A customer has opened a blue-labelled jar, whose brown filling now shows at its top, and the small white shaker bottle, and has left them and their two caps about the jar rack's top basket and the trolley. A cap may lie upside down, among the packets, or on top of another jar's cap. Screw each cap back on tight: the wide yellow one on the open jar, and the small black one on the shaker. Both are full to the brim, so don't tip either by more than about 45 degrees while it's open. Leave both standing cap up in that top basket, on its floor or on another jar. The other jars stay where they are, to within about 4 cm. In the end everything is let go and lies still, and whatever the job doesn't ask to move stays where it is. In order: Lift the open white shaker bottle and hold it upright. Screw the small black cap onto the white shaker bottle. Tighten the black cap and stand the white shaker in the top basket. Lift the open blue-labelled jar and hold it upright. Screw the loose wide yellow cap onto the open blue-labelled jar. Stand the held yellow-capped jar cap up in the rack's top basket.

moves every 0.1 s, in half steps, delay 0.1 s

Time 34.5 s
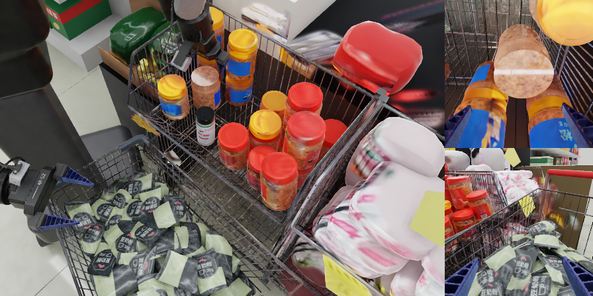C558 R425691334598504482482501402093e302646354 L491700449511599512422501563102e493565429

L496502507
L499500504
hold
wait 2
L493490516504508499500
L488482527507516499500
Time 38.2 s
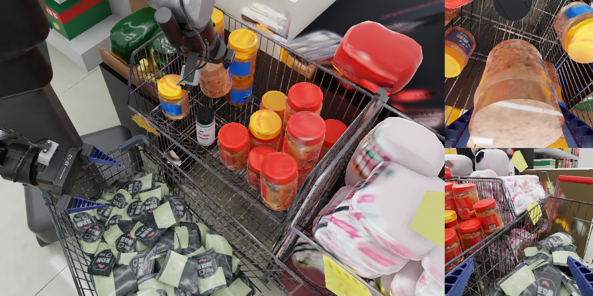C558 R440686343598504482482502402103e311650364 L495676425515594529404507528087e488551425

L478464394493458496490e508506483
L475476397493458493490
L463492394490458496490
L461500394490458499490
L458506397492458500490
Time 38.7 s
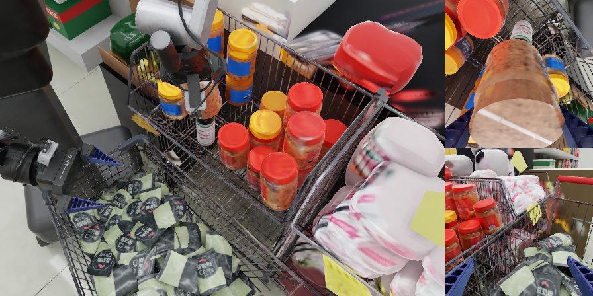C558 R440685343598504482482501402103e311650364 L486671399507596528402511486087e492559421

L456508396490458502490
L454508396490460502490
L455508397492458500490
L452510397492458503490
L454510399492458503490
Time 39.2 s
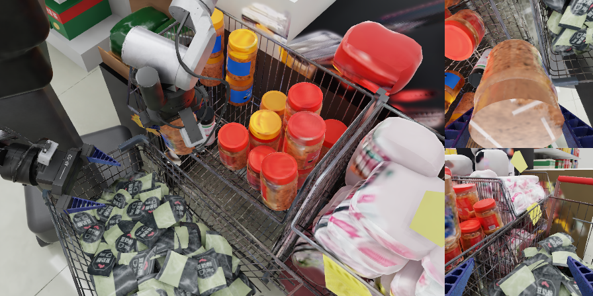C558 R440685343598504482482501402103e311650364 L474674373496598521415507448087e498581412

L454508399493458501490
L454508399493458501490e491574441
L455508403494458503490e487564442
L455508406494460506490
L467506425496470504490
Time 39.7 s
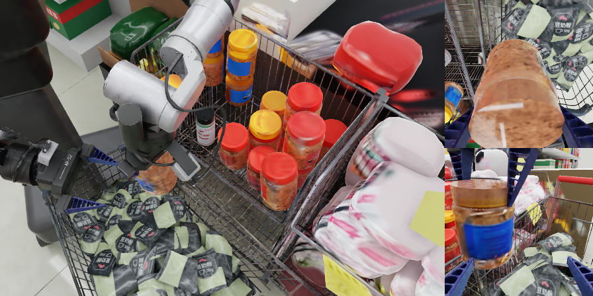C558 R440685343598504482482501402103e311650364 L462676348487598511441501419087e497597398

L475506451497478503490
L490504476500488500490
L496502493
hold
hold
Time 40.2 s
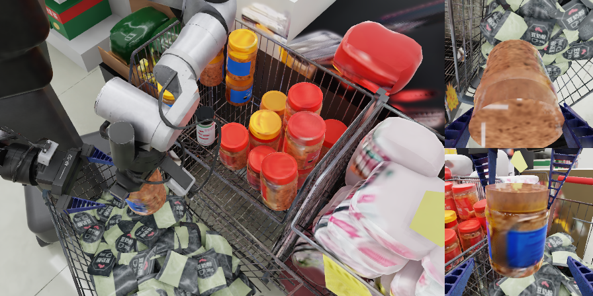C558 R440685343598504482482501402103e311651364 L459677341485598509449500414087e495602392

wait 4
R520504497503498500500
R541508495506498500500
R576508493507498499500
R598512495508500500500
R583508492
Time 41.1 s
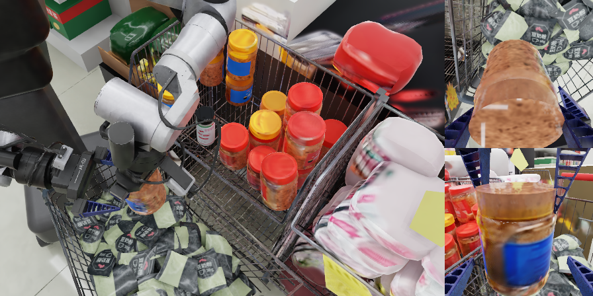C558 R454687342598504483482506402103e321652361 L459677341485598509449500414087e495602392

R561508489
R531506491500500500460
R511498497500500500460
R501502499500500500460
R500502500500500500460
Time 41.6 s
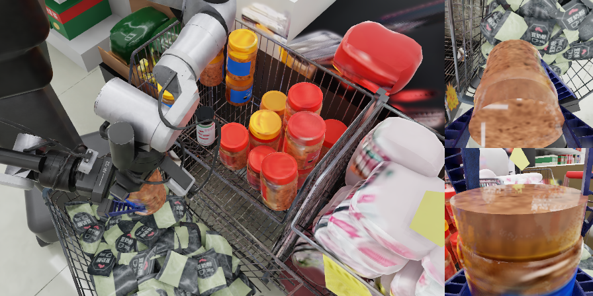C558 R461688341598504482482507402086e332652360 L459677341485598509449500414087e495602392

R500502500500500500460
R500502500500500500460
hold
L501500501500500500517
L501500501500500500517
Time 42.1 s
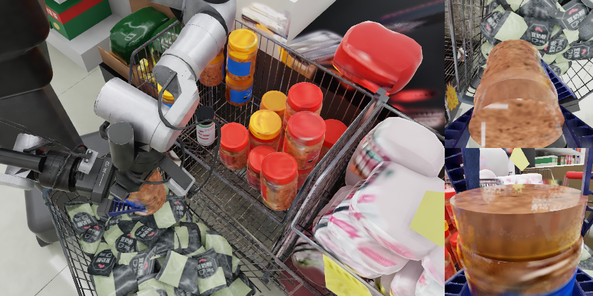C558 R461688341598504482482506402086e332652360 L459677341485598509449500414088e495601392

L501478501501492499514
R503494500 L500458500501482499500
R503494500 L500436494506458494500
R503494500 L501424496508438491500
R501496501 L511432503508424489500e511444514
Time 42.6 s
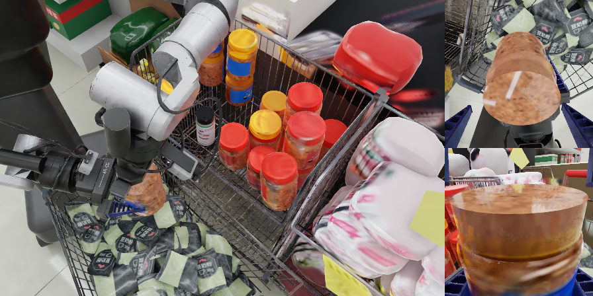C558 R461689340598505482482506402086e332652360 L459665342485598511478507403102e497595394

R501496501 L520448514511416489500e513442527
L531472528513416487500
L540490536513416487500
L546504545511416489500
L549510548511418489500
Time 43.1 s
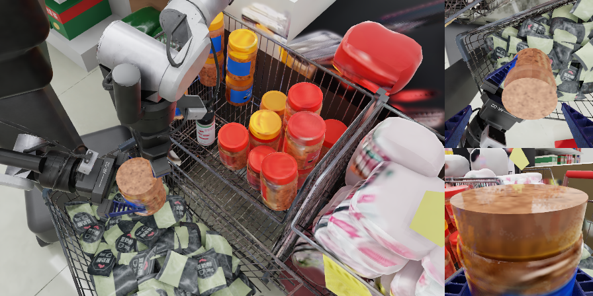C558 R461688340598504482482506402086e332652360 L466658349488599511549516414102e499584402

L550514552511420489500
L550518552511420489500
L553522555511420489500
L554526556510420490500
L557528559508422489500
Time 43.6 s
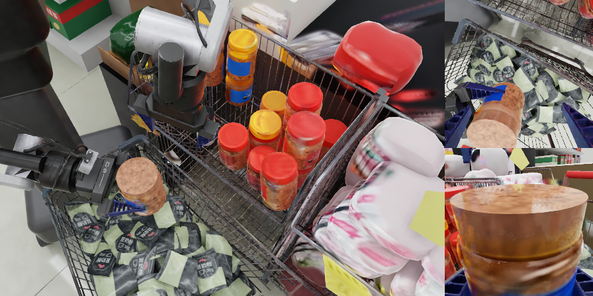C558 R461688340598504482482506402086e332652360 L478662361489599511596514474102e497570416

L559530560510424487500
L560532562508426489500
L566532561506426489500
L573534563504430487500
L577536564503434486500
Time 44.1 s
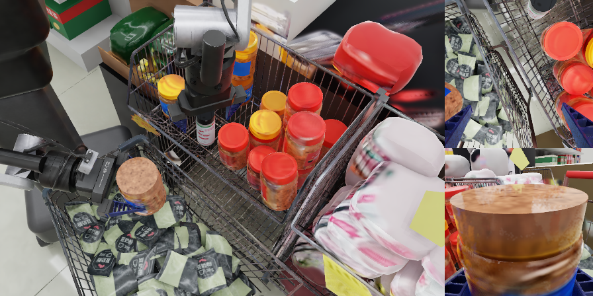C558 R461688340598504482482506402086e332652360 L496670377492599510587502549102e492558422

L586540567500442486500
L594544570496450484500
L603548570491464483500e503502497
L608552569488474483500
L603550567488480483500
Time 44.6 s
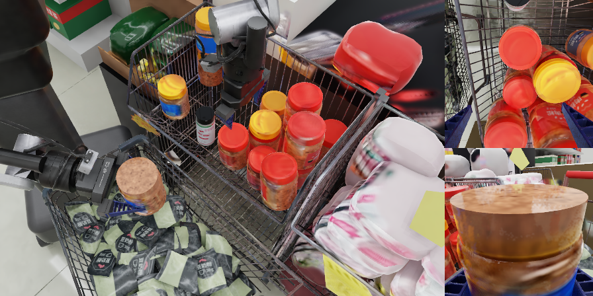C558 R461688340598504482482506402086e332652360 L517681391501600502563497578102e492556422

L591546561487482485500
L557536539487484485500
L530528521489486486500
L501516504491494494500
L497506506
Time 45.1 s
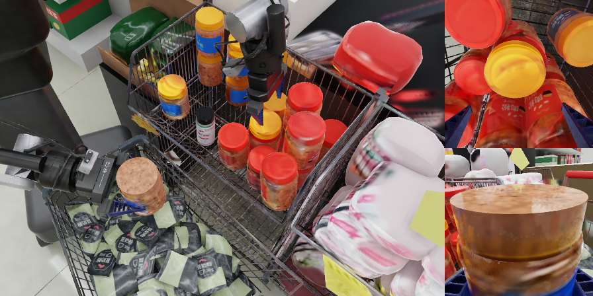C558 R461688340598504482482506402086e332652360 L533690400514599492550500586102e494562424

hold
hold
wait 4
L497504503504486507500
L492508506506472514500
L493520499504454518500
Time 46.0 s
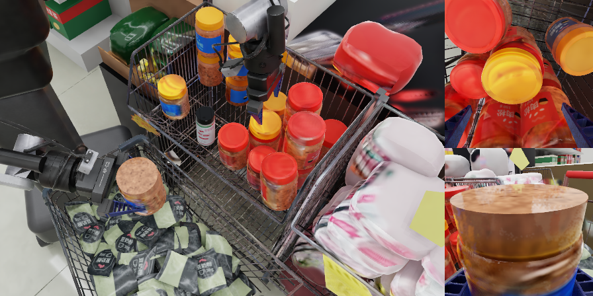C558 R461688340598504482482506402086e332652360 L532691401511599495544500590102e494564424

L494532497507440521500
L501552484503448514500
L512566476497458506500
L505558486497476503500
L506540494497492500500
